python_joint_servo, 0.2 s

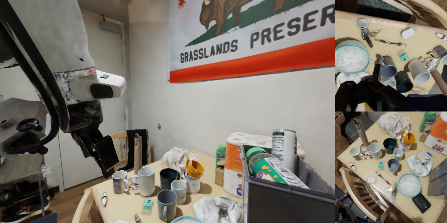R joints -3 -50 -28 -152 -3 112 -36, 309 -136 373, 23 25 -94, -24 95 20, 88. Camera 248 -463 534, 62 77 -12, 78 -63 0
arm.servo_j([-0.053, -0.876, -0.496, -2.662, -0.055, 1.963, -0.631])
arm.gripper.move(0.088)

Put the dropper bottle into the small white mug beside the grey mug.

arm.servo_j([-0.050, -0.888, -0.479, -2.694, -0.047, 1.986, -0.612])
arm.gripper.move(0.048)
